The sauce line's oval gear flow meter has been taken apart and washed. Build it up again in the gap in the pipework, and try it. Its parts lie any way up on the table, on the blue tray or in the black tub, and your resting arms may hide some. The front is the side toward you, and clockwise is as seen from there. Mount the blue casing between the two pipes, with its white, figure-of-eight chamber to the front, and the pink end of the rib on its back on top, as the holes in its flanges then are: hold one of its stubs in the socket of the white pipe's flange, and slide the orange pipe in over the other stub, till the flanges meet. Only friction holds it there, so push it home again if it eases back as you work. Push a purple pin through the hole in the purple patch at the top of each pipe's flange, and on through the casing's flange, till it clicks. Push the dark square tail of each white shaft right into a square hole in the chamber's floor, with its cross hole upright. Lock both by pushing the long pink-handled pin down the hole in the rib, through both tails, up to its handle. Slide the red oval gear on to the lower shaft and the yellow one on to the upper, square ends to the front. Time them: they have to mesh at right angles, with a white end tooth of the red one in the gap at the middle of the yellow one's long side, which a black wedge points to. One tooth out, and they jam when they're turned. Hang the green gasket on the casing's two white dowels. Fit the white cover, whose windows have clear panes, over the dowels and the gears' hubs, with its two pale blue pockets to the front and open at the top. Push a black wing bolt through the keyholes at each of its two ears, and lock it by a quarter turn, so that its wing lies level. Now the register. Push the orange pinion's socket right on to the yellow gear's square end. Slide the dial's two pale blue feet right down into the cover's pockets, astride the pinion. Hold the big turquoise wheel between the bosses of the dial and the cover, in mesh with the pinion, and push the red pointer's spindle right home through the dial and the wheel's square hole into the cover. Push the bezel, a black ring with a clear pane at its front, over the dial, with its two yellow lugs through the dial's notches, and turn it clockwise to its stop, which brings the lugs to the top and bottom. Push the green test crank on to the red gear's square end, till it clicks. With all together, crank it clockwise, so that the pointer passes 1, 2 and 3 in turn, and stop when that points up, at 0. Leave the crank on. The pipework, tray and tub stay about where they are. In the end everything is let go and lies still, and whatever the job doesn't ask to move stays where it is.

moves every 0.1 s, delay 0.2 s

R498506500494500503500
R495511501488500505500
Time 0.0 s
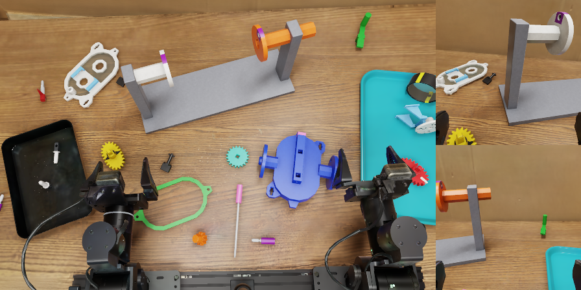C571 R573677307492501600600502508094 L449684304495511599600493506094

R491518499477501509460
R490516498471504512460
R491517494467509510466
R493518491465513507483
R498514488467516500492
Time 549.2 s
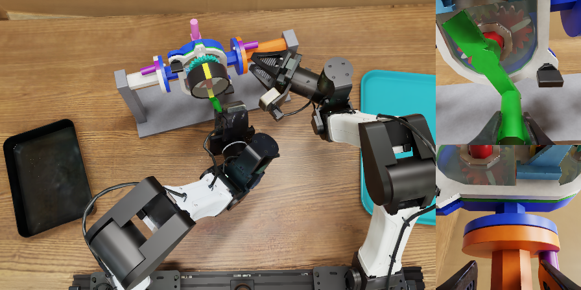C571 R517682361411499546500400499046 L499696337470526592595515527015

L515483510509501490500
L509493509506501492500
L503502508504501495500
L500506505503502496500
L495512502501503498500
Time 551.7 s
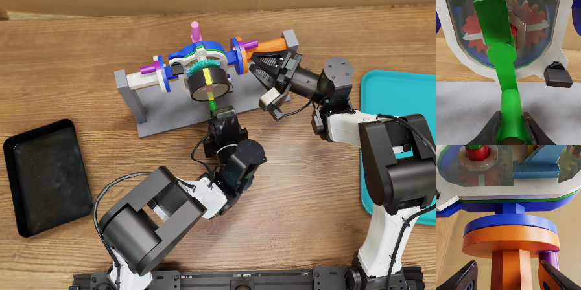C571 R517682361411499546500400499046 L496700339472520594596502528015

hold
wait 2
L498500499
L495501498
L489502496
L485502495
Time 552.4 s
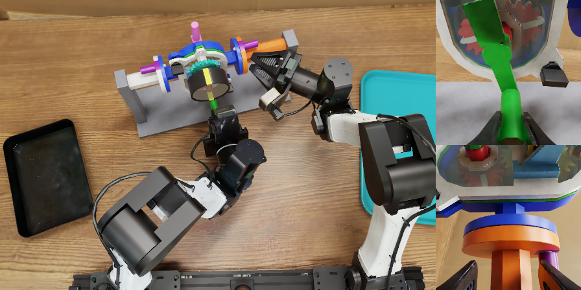C571 R517681361411499546501400499046 L497700339474520594596502526015

L481500494
L479498494
L478493493
L478490493
L480484493501497501500
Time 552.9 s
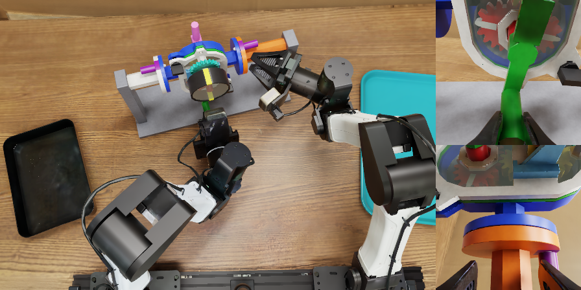C571 R517681361411499546501400499046 L491700337476521595597501524015

L482480494501497501500
L486476495502496500500
L490473496502496500500
L497471497503497499500
L502469498504497499500
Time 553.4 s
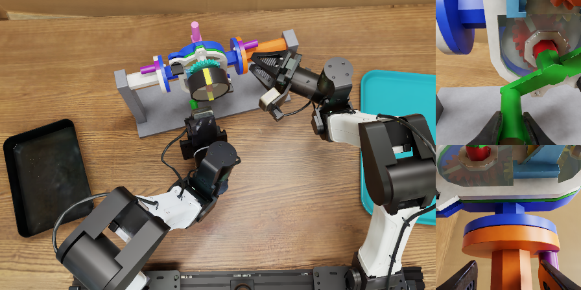C571 R517681361411499546500400499046 L485694335476523594597503524015

L507469501504496498500
L511468503505496498500
L515468504507496496500
L517469504507496495500
L518472503507497495500
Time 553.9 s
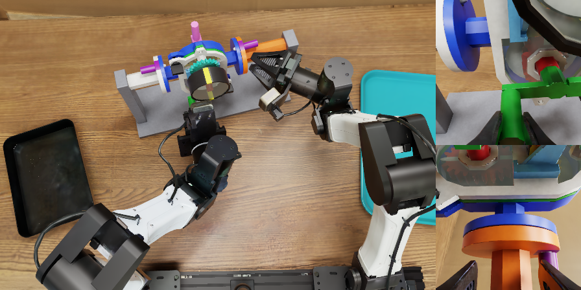C571 R517681361411499546501400499046 L485689335475525593597507524015

L519473504507499494500
L518477504507500493500
L516481503506500494500
L515483503506501494500
L515484503505501494500
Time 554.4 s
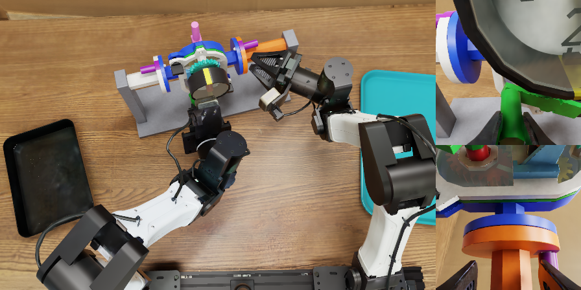C571 R517681361411499546501400499046 L486685336471523593596508528015

L514485502505501494500
L514485502505501494500
L511489502504501495500
L505495500502500497500
hold
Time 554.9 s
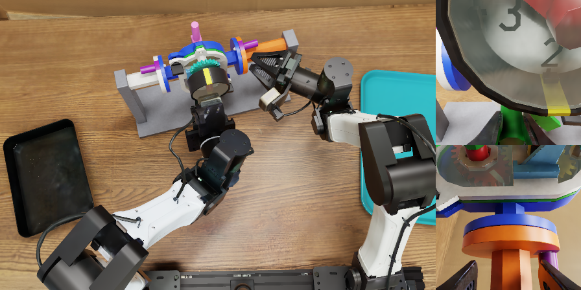C571 R517681361411499546501400499046 L489682336473521594596503527015

hold
hold
hold
L502500500
L505499501
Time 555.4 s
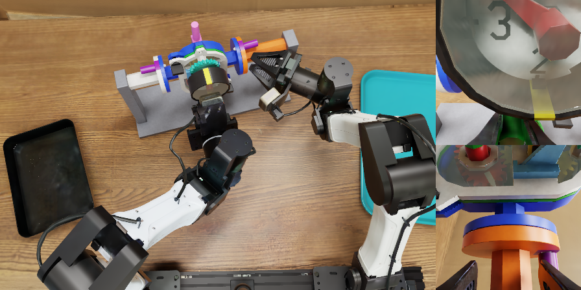C571 R517681361411499546501400499046 L491681337474520594597500526015

L509500502
L510501503
L513504504
L514506504
L514510505
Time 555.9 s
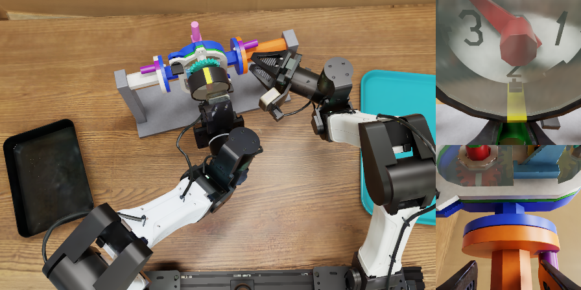C571 R517681361411499546501400499046 L494680337475520595597500525015

L513513504
L511515504
L508517503
L504513502
L502514501
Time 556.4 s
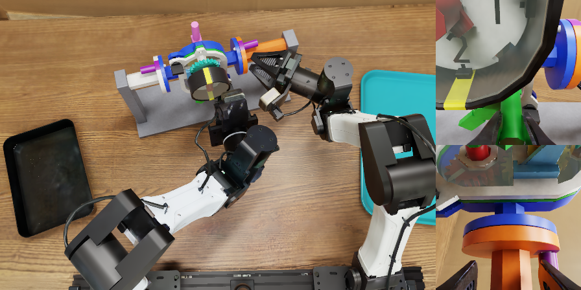C571 R517681361411499546501400499046 L501683339475520595597500525015

L501514501
L501514501
L499514501
L498514500
L498514500
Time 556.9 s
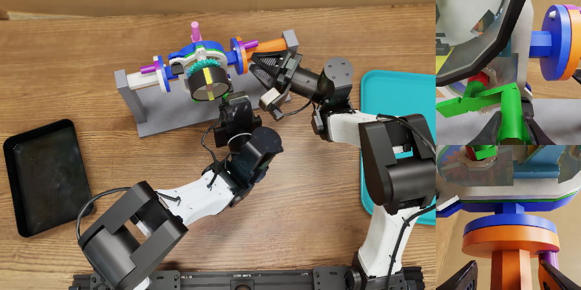C571 R517681361411499546501400499046 L503686340475520595597499526015

L497515500498499503500
L496515500498499503500
L495514500499499503500
L494513500498499503500
L494513499497499504500
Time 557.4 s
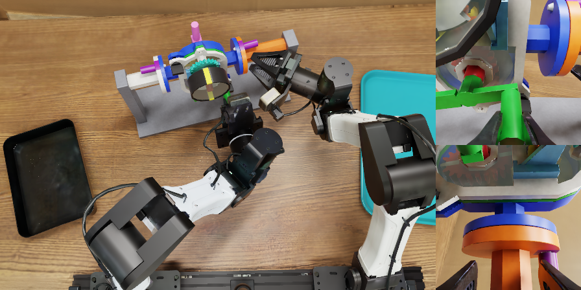C571 R517681361411499546501400499046 L504688340475519595597498526015

L494513499497499504500
L494513499497499504500
L494513499497499504500
L494511499498499503500
L494508499498499503500
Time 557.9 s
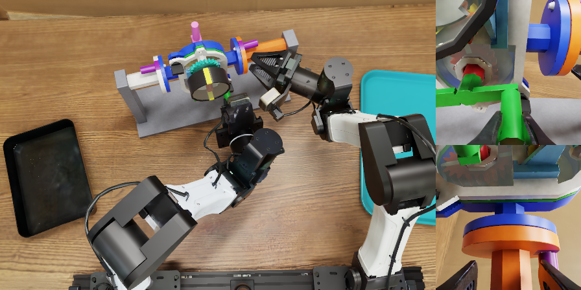C571 R517681361411499546501400499046 L504689341474519595596498526015

L494507499498499502500
L495504499
L496504499
L497503499
L497503499
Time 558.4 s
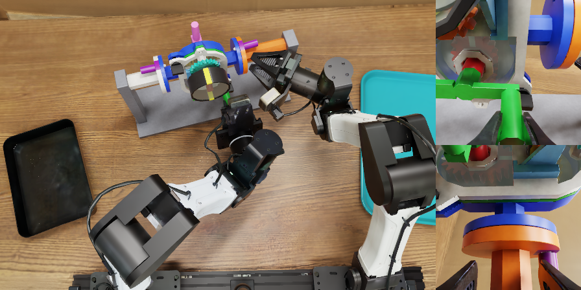C571 R517681361411499546501400499046 L504691340474520595596500526015

L498502499
L498501499
hold
hold
hold
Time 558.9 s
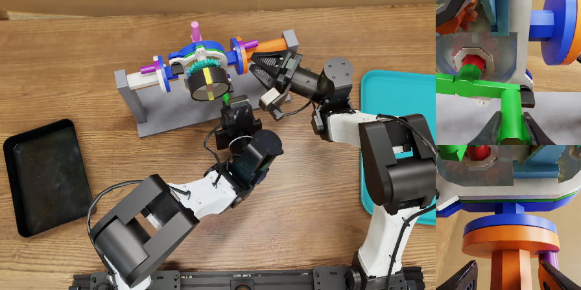C571 R517681361411499546501400499046 L504692340474521594597501526015

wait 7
L500500499500500500521
L502502499499500501521
L503500501500501500512
L506496503
R504500499 L507496501501502497500
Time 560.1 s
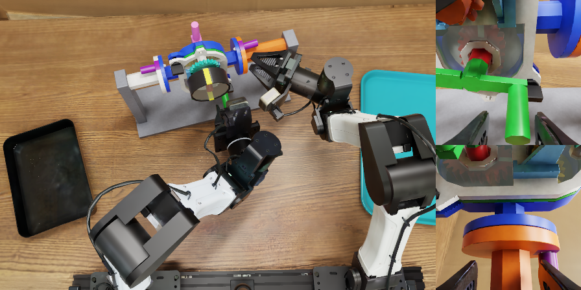C571 R517681361411499546501400499046 L502693339472522594596504528035

R508500499 L507495498501502497500
R515501495500500500504 L510493490501502497500
R522501491 L513490483501502497500
R530503483 L517484474503502495500
R534501476 L517477469504502493500
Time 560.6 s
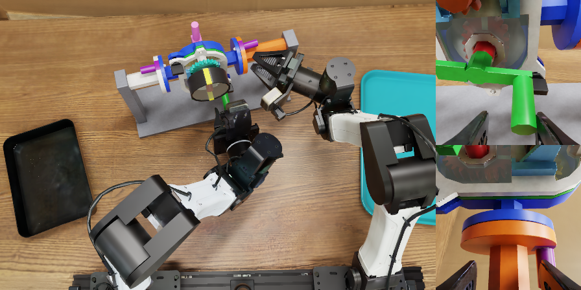C571 R518681362411499546501400498047 L501695338471523593596507528035

R529495477 L510484471500505492500
R522493480 L503493475496508491500
R510495484 L492515487488515490471
R503497488 L488533496481523490471
R501497491 L489545512480529490488
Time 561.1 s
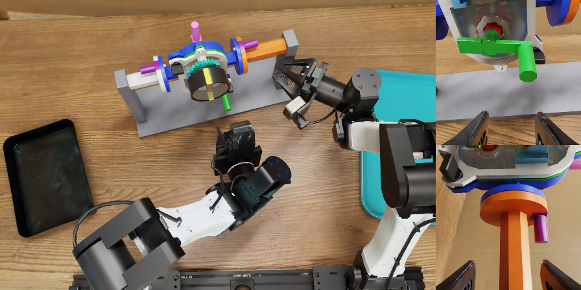C571 R532683357412499547501400499049 L502695325474528593597512523027

R501496492 L494549523482534491500
R501496493 L498545528489540494500
R501496493 L498546526494544497500
R502496496 L502539518498542501500
R501497497 L509529512501539502500
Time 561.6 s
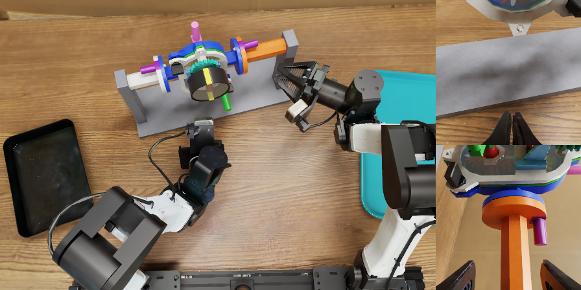C571 R532683355411499546501400499049 L487712332500544590600500500003

R501499499 L521518510503531500500
L525514511503523500500
L526507512503517499500
L522497517505512498500
L517493515505509498500
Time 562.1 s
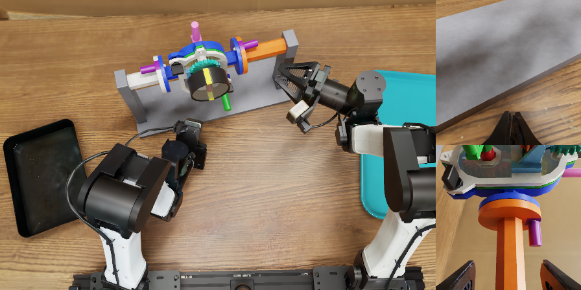C571 R532682354411499545501400498049 L483726336523548585596501473003

L514493511505507498500
L512493510504507498500
L512493509504506498500
L512492509504506498500
L511493509504506498500
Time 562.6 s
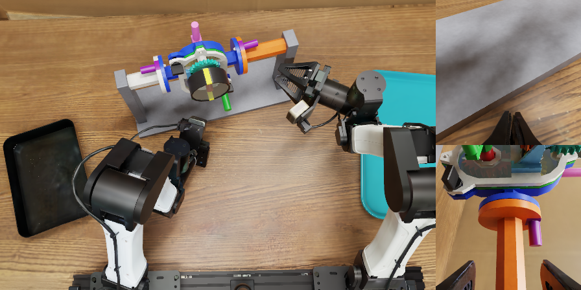C571 R532682354411499545501400499049 L486727338527546584595501469003

L510493507503506498500
L507493505503504498500
L504494504502502499500
L501496503
L499498502
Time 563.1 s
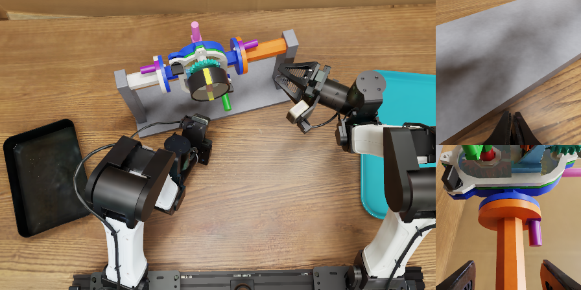C571 R532682354411499545501400499049 L489726340532544584593500464003

hold
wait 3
L501501502
L502503504
L503503506
L503505506
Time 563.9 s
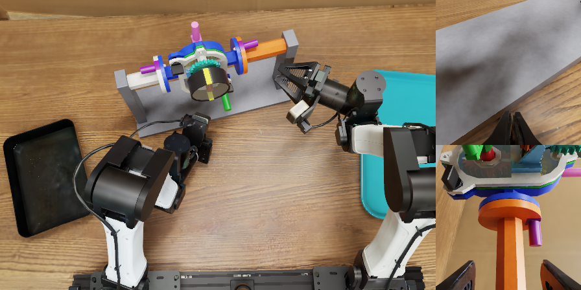C571 R532682354411499545501400499049 L489725341533543584593500463003

L504505506
L504506507
L505504510
L504502513
L503500516
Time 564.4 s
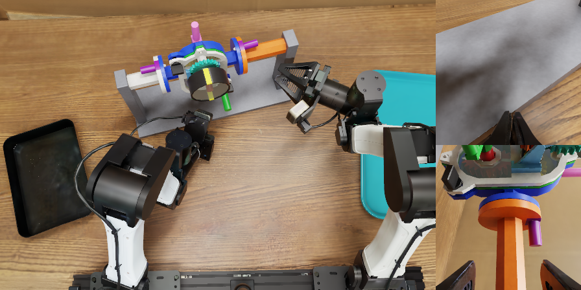C571 R532682354411499545501400499049 L491726342535543583592499461003

L501499518502496501500
L499498518503495501500
L496497520503494501500
L495497521503493501500
L494496523503493502500
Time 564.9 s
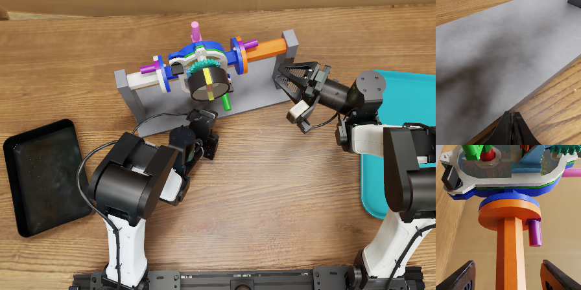C571 R532682354411499545501400499049 L494727343539545580590497457003

L493495524503492502500
L491495524504491502500
L488495523505490503500
L487495523505489503500
L487495522505489503500
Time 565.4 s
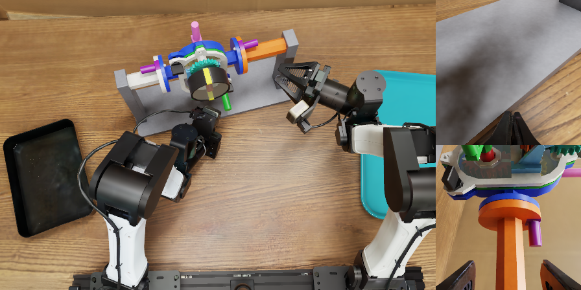C571 R532682354411499545501400499049 L497727344543546578589496454002

L487494523505489503500
L486495522505489503500
L486494522505489503500
L486495522505489503500
L486495522505489503500
L486494522505489503500
L486495522505489503500
L486495522505489503500
L486494522505489503500
L500500500500500500500
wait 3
L499498499503490501500
L499496497506482502500
L496497496505474502500
L492507491499469501500
L488511492496467500500
L486509496497465499500
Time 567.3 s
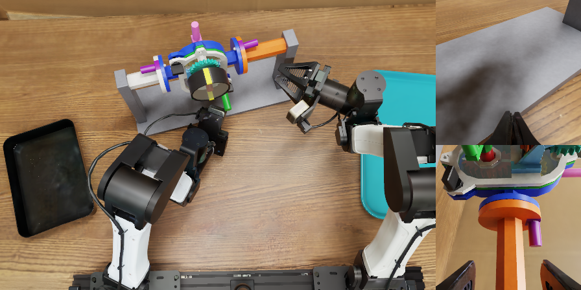C571 R532682354411499545501400499049 L499723345532539586594500465002

L487502505501473498500
L488499509503482498500
L486503508501489499500
L488505507499494500500
L490504508499496500500
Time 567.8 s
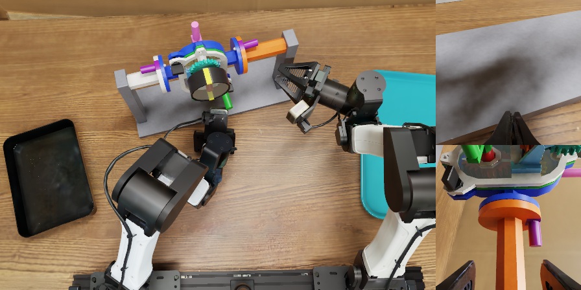C571 R532682354411499545501400499049 L497724345506541591600500493002

L488504510499496500500
L492504509
L496505508
L498505507
L499505507
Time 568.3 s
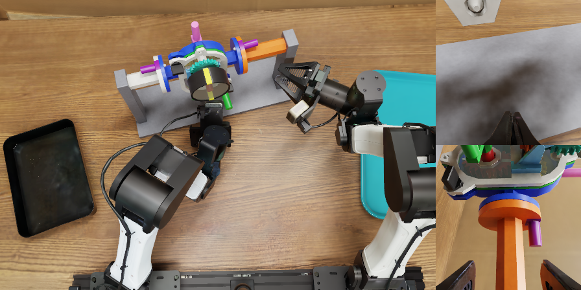C571 R532682354411499545501400499049 L494723349502540591600500498002

L501506507
L502507507
L501507506
L500506505
L500505504
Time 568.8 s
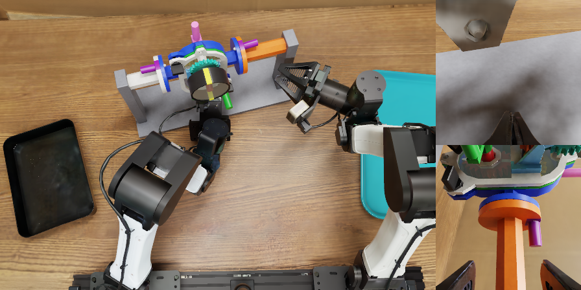C571 R532682354411499545501400499049 L493723353501541591600500499002

L501505502
L501505501
L500505501
L504505495
L507506489
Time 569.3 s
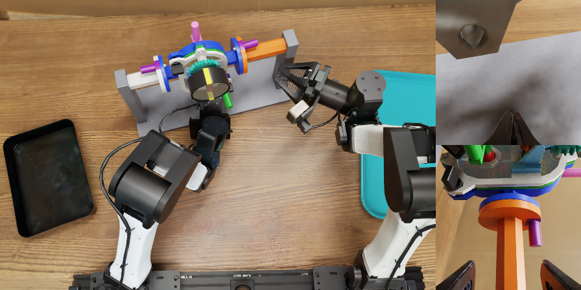C571 R532682354411499545501400499049 L493724354501541591600500498002

L510505483
L510506478
L507505475
L501503475
L498502480
L499502484
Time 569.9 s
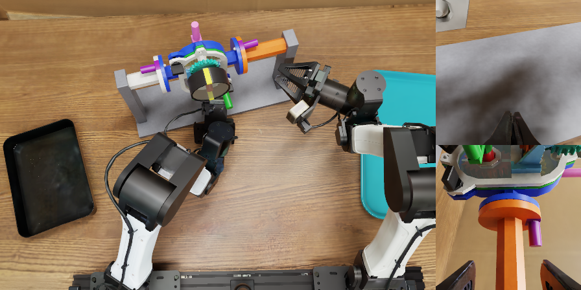C571 R532682354411499545501400499049 L496724351502541591600501497002

L499501487
L499502488
L499502488
L499501488
L500501491
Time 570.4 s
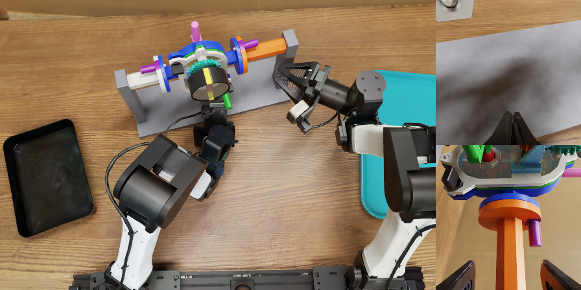C571 R532682354411499545501400499049 L496724349502541591600501498002

L500501495
L500501497
L500501498
hold
hold
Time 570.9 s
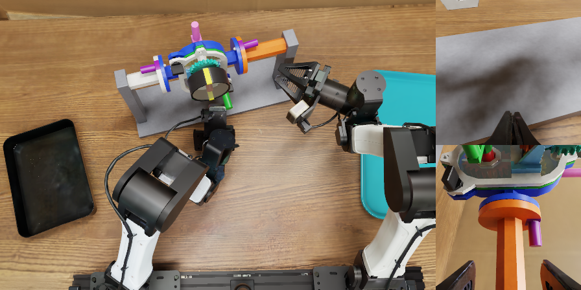C571 R532682354411499545501400499049 L496724346501541591600500499002

hold
R500500497495503502500 L500500494
R500500495491506504500 L499498488
R504502488482513510507 L486493483501498500517
R509506486474519515507 L474483483504496499517
R511510489468523520500 L455470491508493498540
R511511494466525523500 L440464497510492498537
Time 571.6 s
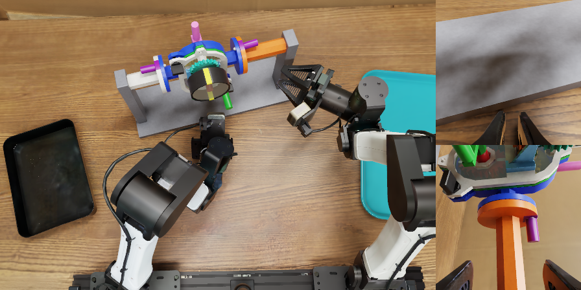C571 R534681351414500552506401509054 L494726340501544590600502498015

R510516506465526526500 L426465502510489500519
R509520516465526528500 L426467502510489502500
R509526521466526531500 L431469502510489503500
R510531522466526532500 L433470502509488503500
R511540520465527533500 L448476508507491503500
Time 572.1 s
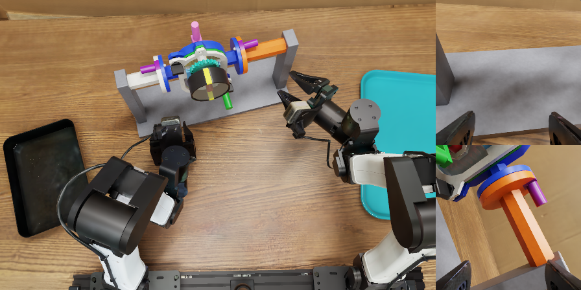C571 R536684350432504573538417540055 L466714336486534593599499516055

R512542519466527534500 L462480515506494503500
R513542517469528535500 L479487523505499503500
R514542516471529536500 L487489532505501502500
R513538514475529535500 L494491533504502502500
R513534514479529534500 L495495527503502502500
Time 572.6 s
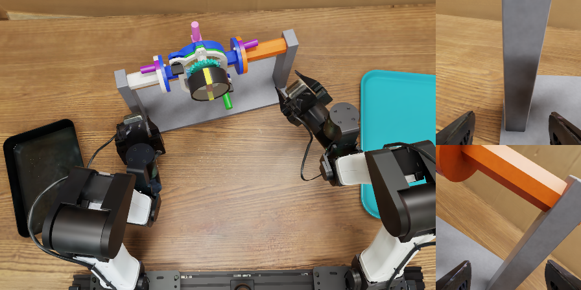C571 R539695357454513588577458547055 L447708338472529592596499529055

R509527518485524527500 L497497518502502502500
R506523522489519520500 L496498514
R503517525494512512500 L497496512
R500514526496508506500 L497496512
R497514521497504503500 L497495511
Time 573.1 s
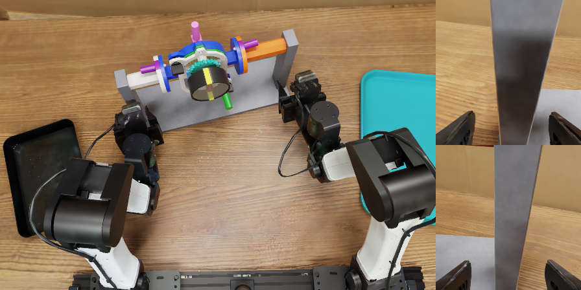C571 R543703363474520594596496527055 L446708343473527592596499529055

R497513516498503501500 L497495511
R498513508498502500500 L498496508
R499514504497502500500 L499498505
R499514502497501500500 L499499503
R499513502 L500499502
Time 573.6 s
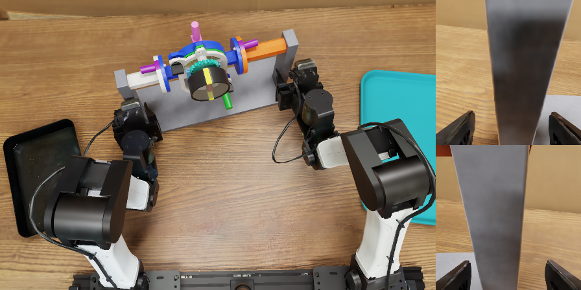C571 R542704370477520595597500523055 L446707345473526593596500528055

R499513502
R499513502
R499511501
R499506500
R499501500
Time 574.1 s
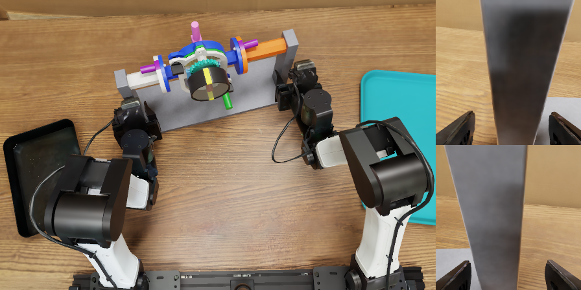C571 R542706370477522595597500523055 L445707346473525593596500527055

hold
R498500500
R498500500
R498500500
hold
hold
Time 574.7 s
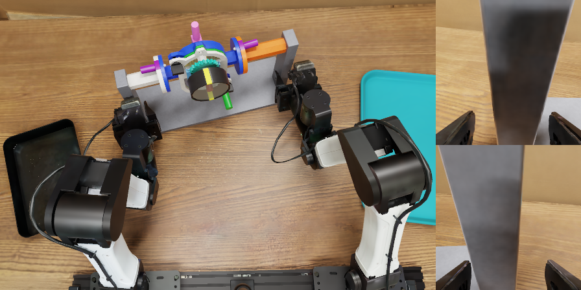C571 R542707370478523595597500522055 L445707346473525593596500527055

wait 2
R495500499500500500485 L503500500500500499484
R490500497500500500485 L506500501500501499484
R492500498500500500464 L504500500500500499465
R497500499500500500471 L503500500500500499472
R498500499500499500486 L501501499499499500486
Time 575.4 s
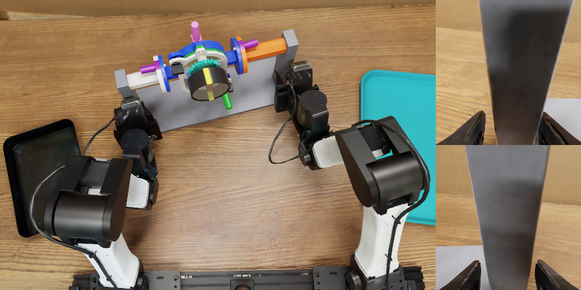C571 R540707370479523595598500522034 L446707346474525593596500527033

R497500499500498500486 L501501499499499500487
R496500499500498500486 L501501499500499500487
R496500499
R497500499
R496500499
R502500501 L505501501
R508500503 L509501503
R513500505 L513501506
R515500507 L518500508
R518499511 L521500512
R520499514 L523499515
R520499515 L524499516
